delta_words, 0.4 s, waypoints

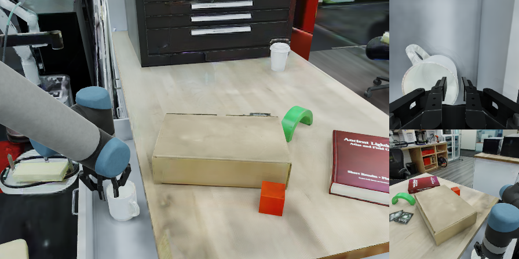R -231 656 731, 0 100 0, -97 0 -25, 24. Camera 574, 0 53 85, 100 0 0

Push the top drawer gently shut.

R left 12 up 68 near 3 tipaway 0 open 1
